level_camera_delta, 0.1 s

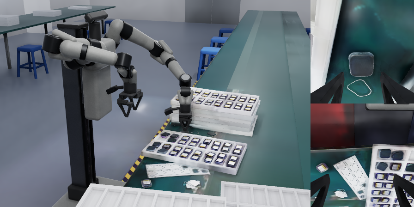R -109 589 1518, 0 100 -1, 35 1 94, 89. L 159 794 1810, 1 100 0, 6 -1 100, 50. Camera 828, 0 34 94, 100 0 0

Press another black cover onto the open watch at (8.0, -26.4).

R500500500 L498510500499500500501
